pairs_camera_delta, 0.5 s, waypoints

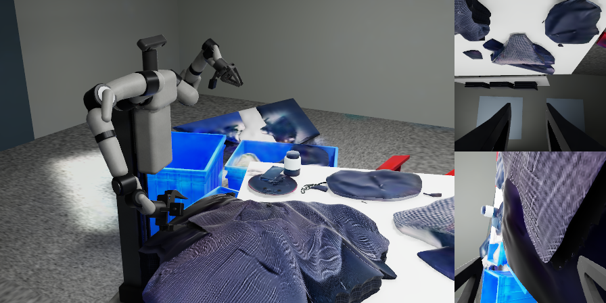R -149 207 1594, 75 16 64, -5 98 -19, 89. L 52 -296 2027, 72 69 -4, 34 -30 89, 32. Camera 927, 0 -94 -34

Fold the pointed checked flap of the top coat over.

R: position x=+25 y=-7 z=+19 rotation rx=-1.3 ry=-0.3 rz=-0.4 | L: position x=+0 y=+0 z=+0 rotation rx=-0.1 ry=-0.1 rz=-0.3 grip=-1
